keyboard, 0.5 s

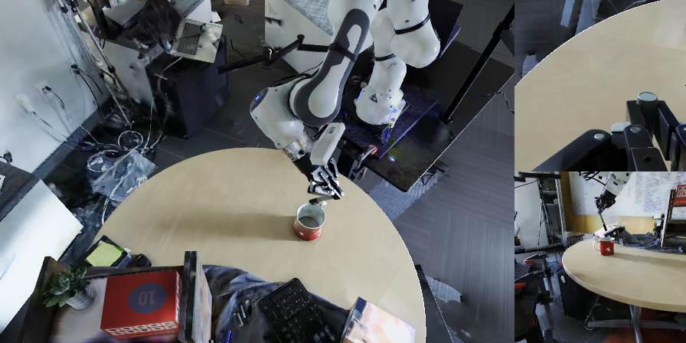R 232 803 502, 64 68 -35, -48 0 -88, 14. Camera 1048, 1 81 58, 100 -2 0

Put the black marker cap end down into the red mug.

> d7 f8 s5 x13
